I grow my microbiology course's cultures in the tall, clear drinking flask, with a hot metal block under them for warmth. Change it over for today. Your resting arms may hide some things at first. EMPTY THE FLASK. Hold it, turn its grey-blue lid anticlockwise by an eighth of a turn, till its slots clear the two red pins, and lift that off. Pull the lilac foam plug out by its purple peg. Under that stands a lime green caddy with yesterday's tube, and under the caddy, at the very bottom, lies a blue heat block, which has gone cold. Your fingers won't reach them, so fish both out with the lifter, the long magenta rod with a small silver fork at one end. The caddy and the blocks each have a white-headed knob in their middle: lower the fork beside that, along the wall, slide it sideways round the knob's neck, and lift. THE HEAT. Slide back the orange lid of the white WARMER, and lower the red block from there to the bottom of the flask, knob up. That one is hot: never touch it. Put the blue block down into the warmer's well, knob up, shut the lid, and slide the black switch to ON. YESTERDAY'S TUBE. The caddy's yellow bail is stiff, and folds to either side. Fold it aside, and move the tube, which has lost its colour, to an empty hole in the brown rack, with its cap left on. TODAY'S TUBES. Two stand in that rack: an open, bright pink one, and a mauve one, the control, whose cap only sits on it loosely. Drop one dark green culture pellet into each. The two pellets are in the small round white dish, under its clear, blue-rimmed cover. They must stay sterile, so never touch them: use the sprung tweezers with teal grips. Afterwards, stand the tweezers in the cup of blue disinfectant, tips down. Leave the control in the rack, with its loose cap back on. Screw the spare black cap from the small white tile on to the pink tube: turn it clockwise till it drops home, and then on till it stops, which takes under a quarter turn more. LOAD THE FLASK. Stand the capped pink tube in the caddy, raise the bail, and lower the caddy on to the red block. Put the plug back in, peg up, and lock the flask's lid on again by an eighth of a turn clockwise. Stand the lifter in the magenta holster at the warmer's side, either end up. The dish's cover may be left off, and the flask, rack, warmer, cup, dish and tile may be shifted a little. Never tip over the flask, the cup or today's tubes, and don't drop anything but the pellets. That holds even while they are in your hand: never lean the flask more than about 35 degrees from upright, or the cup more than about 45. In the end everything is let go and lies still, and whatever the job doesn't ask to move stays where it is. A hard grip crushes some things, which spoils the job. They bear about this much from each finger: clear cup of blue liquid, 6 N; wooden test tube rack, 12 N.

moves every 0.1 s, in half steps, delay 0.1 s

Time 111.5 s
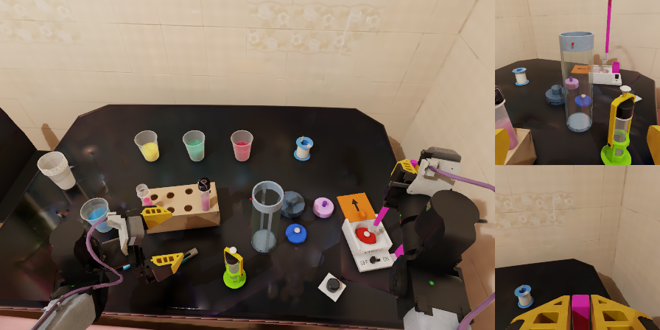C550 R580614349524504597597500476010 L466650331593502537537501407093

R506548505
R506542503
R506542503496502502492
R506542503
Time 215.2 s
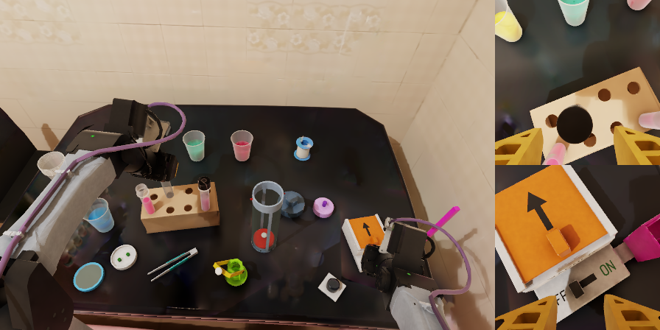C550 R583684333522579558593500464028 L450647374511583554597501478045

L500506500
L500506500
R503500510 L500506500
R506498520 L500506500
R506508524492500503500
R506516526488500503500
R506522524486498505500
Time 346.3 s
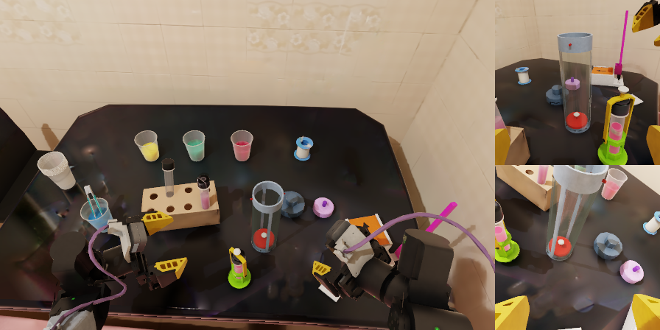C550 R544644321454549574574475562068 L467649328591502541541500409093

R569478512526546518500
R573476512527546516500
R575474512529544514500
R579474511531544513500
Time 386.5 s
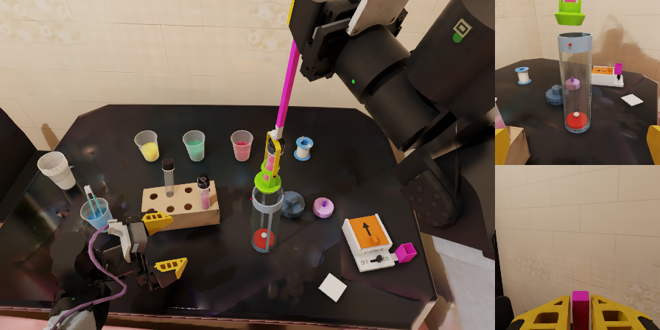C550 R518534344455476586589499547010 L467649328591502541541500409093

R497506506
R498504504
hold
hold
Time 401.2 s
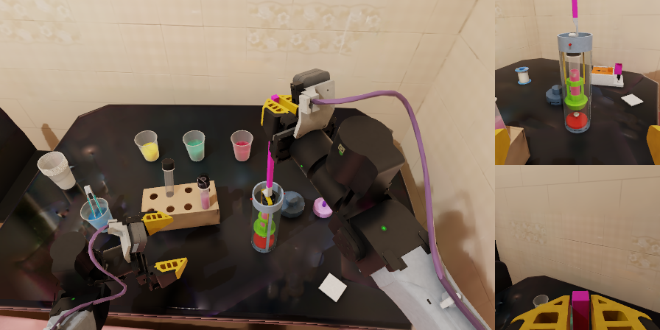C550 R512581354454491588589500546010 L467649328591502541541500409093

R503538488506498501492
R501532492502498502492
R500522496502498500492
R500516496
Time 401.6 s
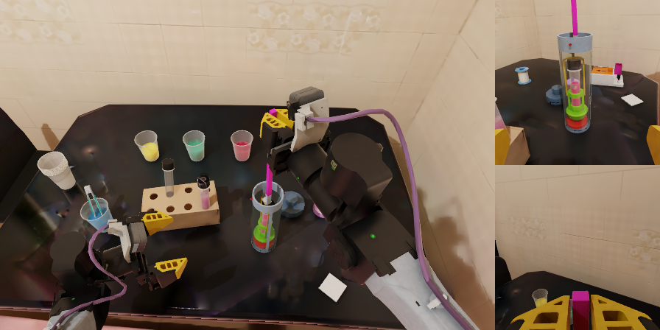C550 R512588354454492588589500546010 L467649328591502541541500409093

R500518498500498500492
R500520500
R498520500498498498491
R496524502
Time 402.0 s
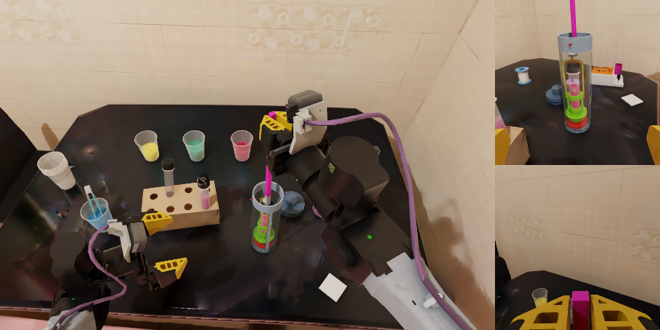C550 R512589354454492588589500546010 L467649328591502541541500409093

R498524502496498498492
R498526504
R498526504496500496492
R498526504
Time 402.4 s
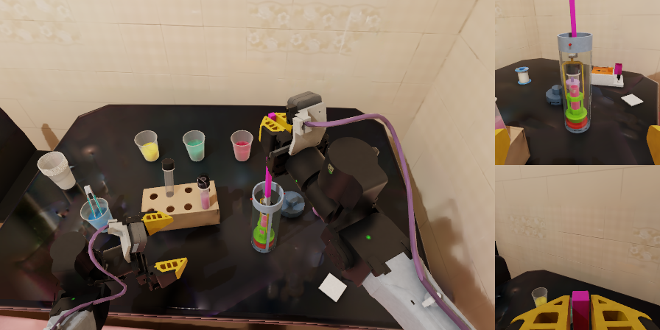C550 R512590355454492588589500546010 L467649328591502541541500409093

R498526504
R498524504
R498524504
R498524504
R498524504
R498518502
R498516502
R498514502
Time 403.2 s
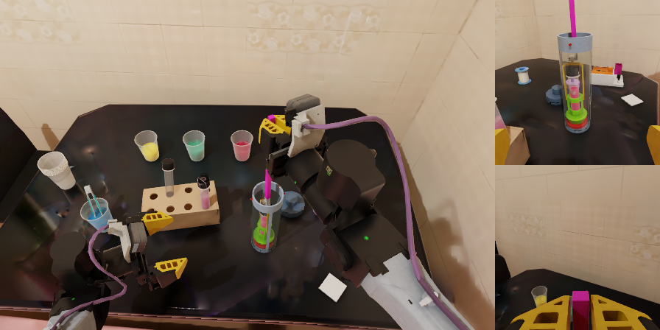C550 R512591355454493589589500546010 L467649328591502541541500409093

R500510502
R500506500
R500506500
R500506500
R500504500
hold
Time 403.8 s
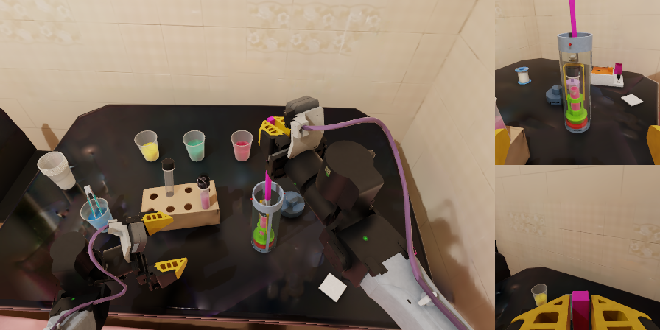C550 R512592355454493589589500546010 L467649328591502541541500409093

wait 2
R499500492500498500492
R501496484
R506496475502498502492
R509496469
R510494471
R510492473
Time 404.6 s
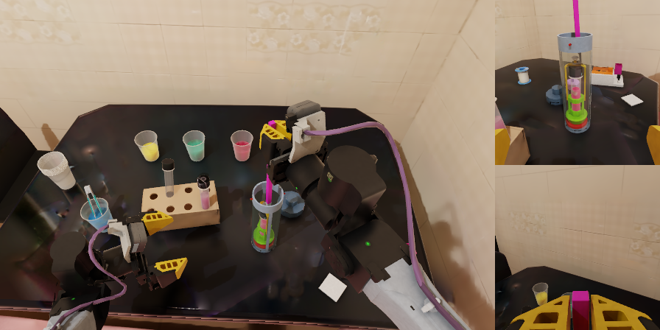C550 R513592352454493588589500546010 L467649328591502541541500409093

R508496477502498502492
R510500475
R508500479
R508500479
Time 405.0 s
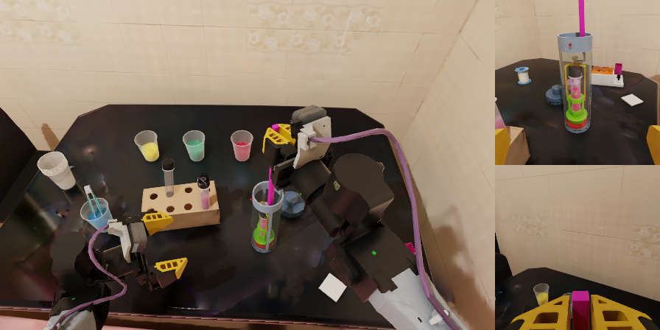C550 R514592350454492588589500547010 L467649328591502541541500409093

R508502479
R507504483
R505500488
R503498490
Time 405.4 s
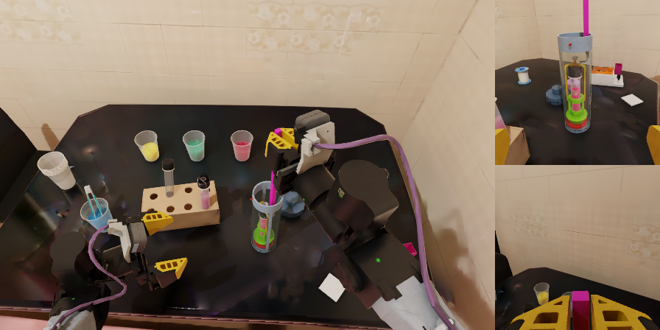C550 R514593349454491588589500547010 L467649328591502541541500409093

R501498492
R501498492
R501498492
R501498492
R501500494
hold
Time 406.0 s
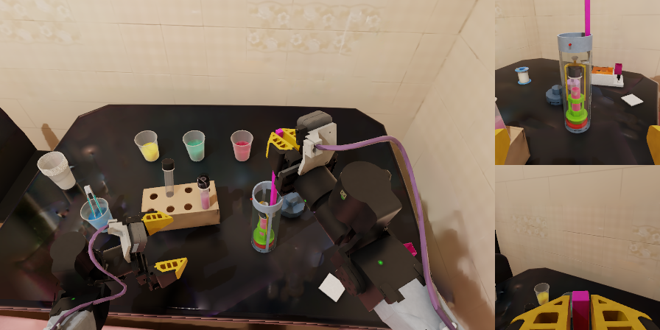C550 R515592348454491588589500547010 L467649328591502541541500409093

hold
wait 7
R500486502
R500470504
R501460506498502498492
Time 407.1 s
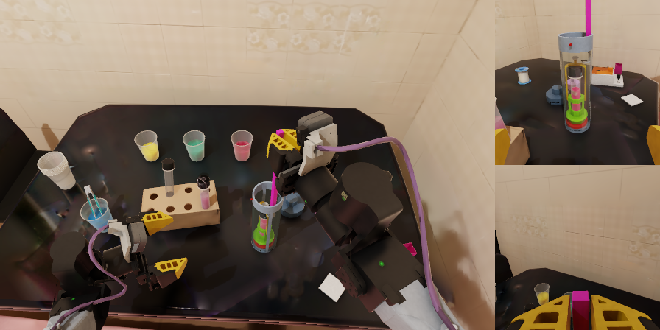C550 R515592348454492588588500547010 L467649328591502541541500409093

R501448508
R499440514498502500492
R500438520
R500414518498502504492
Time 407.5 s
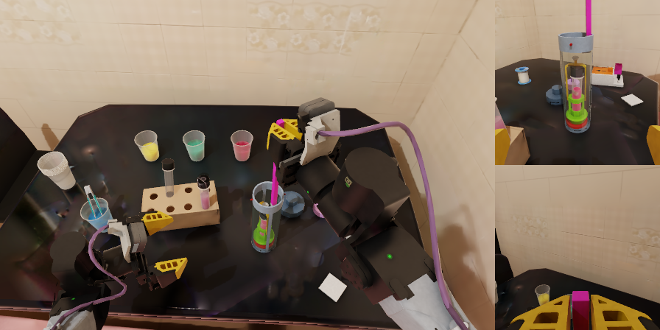C550 R514585349453493588588500547010 L467649328591502541541500409093

R501394512
R520388502505498508491
R540398495507496507491
R563442488505498508492
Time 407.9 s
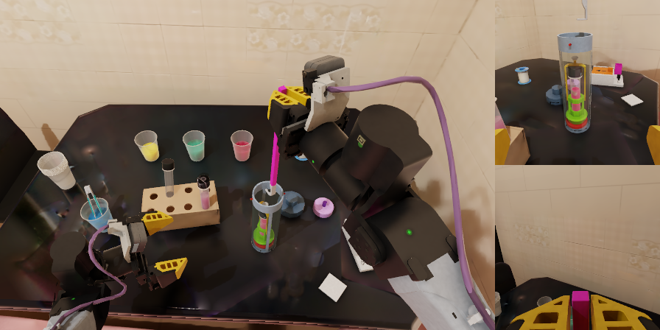C550 R517569349454490588589501547010 L467649328591502541541500409093

R571472482505500506492
R574488473507498507491
R548488474506496505491
R546492474508498505491
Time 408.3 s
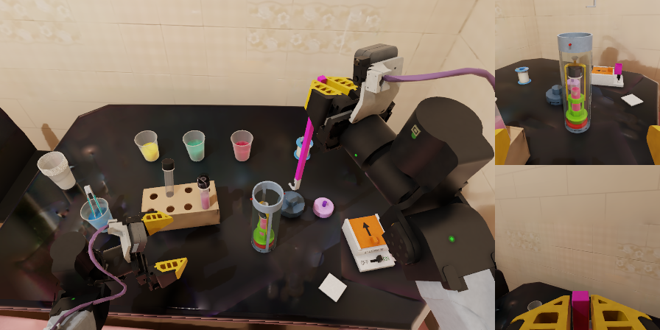C550 R531567347458488590590503542010 L467649328591502541541500409093

R550500480508500505491
R571510484508504505491
R579502481512506505491
R572494476518504502491
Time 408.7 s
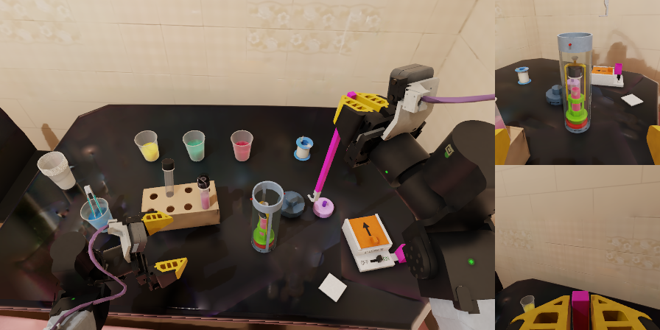C550 R543573345463490592592506538010 L467649328591502541541500409093

R566492474520504500491
R564494474518504498491
R564498476518504496491
R564500478518506494491
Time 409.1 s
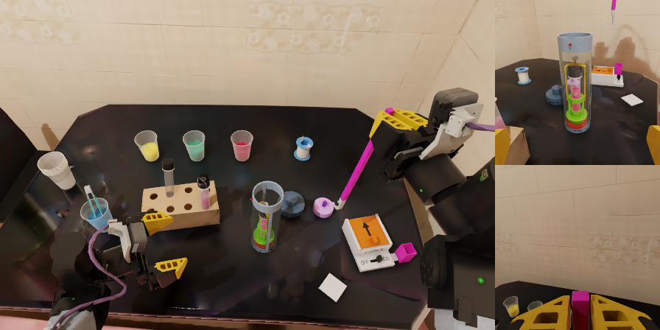C550 R556578342470487595595506531010 L467649328591502541541500409093

R563506481516506495491
R561506483515504493491
R563508483515506491491
R563510486513504489491
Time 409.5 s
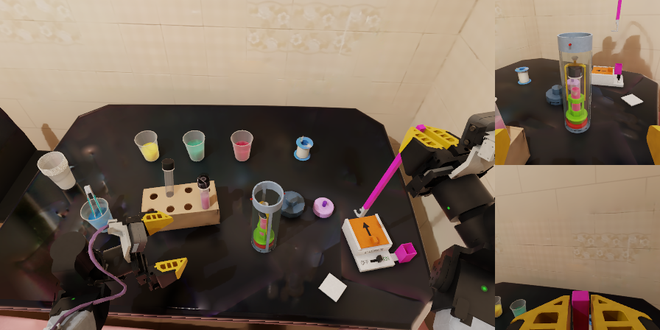C550 R569585340477486596597506524010 L467649328591502541541500409093

R561514489511504489491
R564516492509502489491
R548512498507500491491
R548516500507500489491
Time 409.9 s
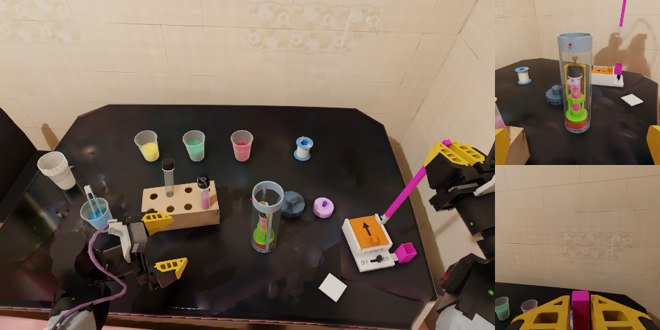C550 R580590338481485597598504520010 L467649328591502541541500409093

R554522501505500490492
R568532498503502490492
R550518500505502490491
R546522500503500490491
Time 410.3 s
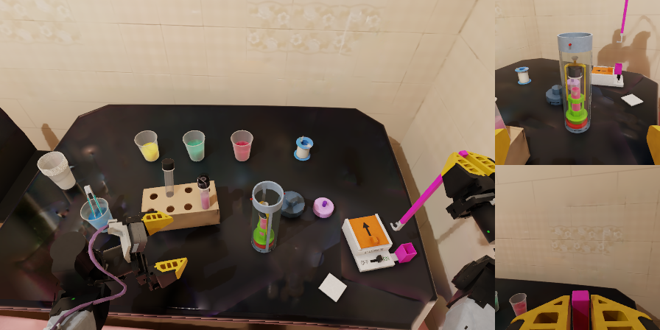C550 R590597339483487598598504518010 L467649328591502541541500409093

R548526500503498488492
R566540500501500488492
R554534503501500492492
R543536504501500494491
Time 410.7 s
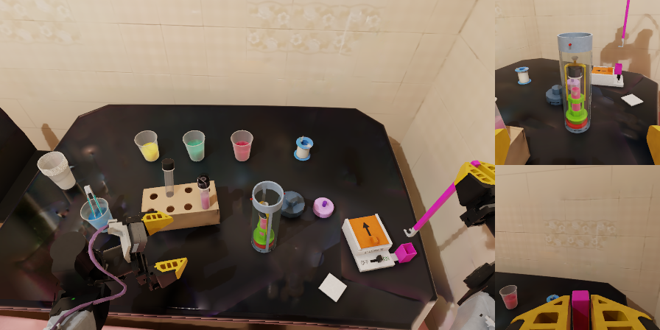C550 R598604339482489598598503518010 L467649328591502541541500409093

R533532505503500492492
R537536505503502494492
R533530505504504496492
R523524506502504496492
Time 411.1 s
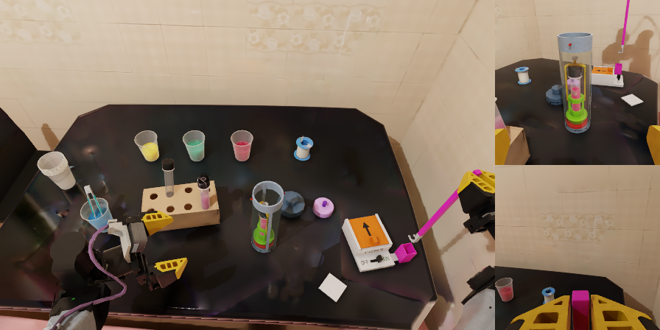C550 R602611340481490598598502519010 L467649328591502541541500409093

R512520505503502494492
R510522505
R511526507502502496492
R511520507
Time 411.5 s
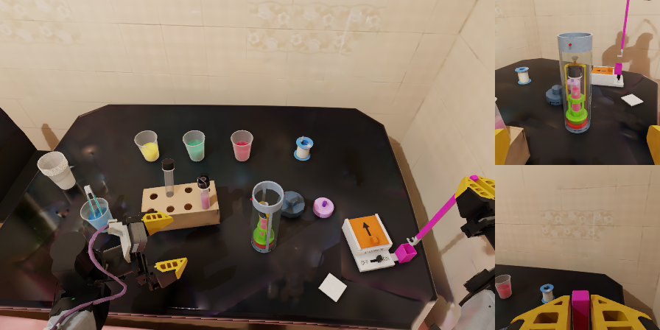C550 R602614340481490598598503519010 L467649328591502541541500409093

R509510507
R510512505501502494492
R511516507
R509520507500502496491
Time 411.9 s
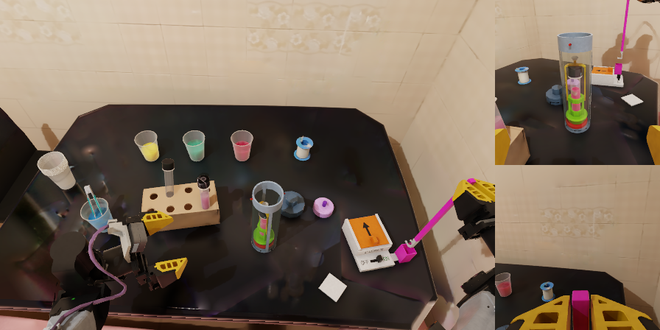C550 R602616340481490598598503519010 L467649328591502541541500409093

R509518507
R508510505
R509506507
R509506507
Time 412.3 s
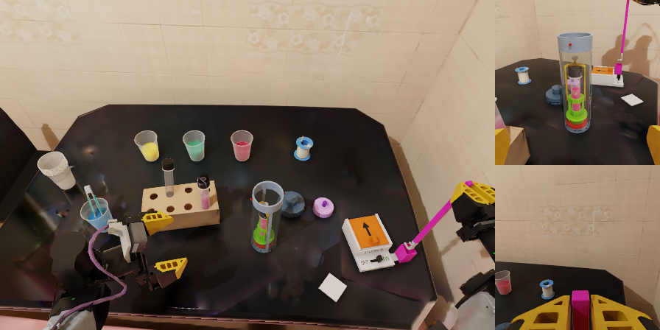C550 R602617340481491598598503519010 L467649328591502541541500409093

R509506507
R509506507
R506504505
R504500504
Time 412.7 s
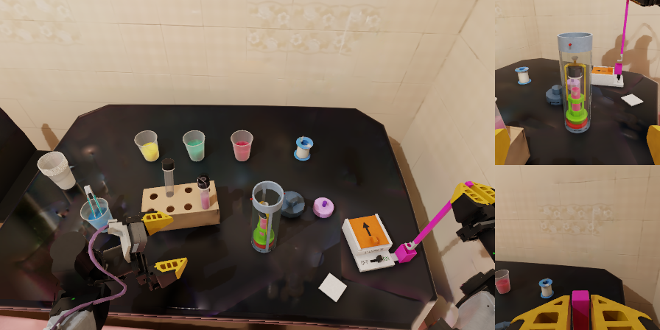C550 R603618341481491598598503519010 L467649328591502541541500409093

R502496502
R502496502
hold
hold
